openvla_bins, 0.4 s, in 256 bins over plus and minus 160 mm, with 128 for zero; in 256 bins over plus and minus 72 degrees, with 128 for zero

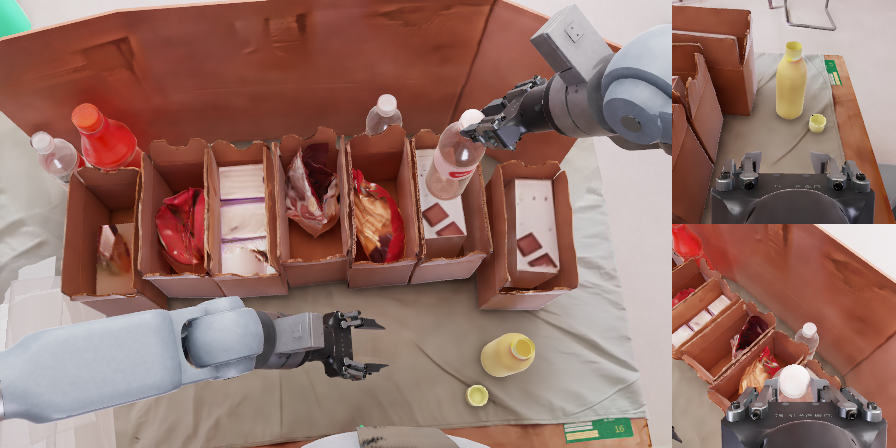R 177 -129 810, -35 -3 94, 68 -70 23, 34. L 71 191 983, 71 17 69, 7 95 -31, 55. Camera 1172, 0 -31 -95

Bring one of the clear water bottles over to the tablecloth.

131 171 115 128 121 107 0 135 125 132 128 132 127 147
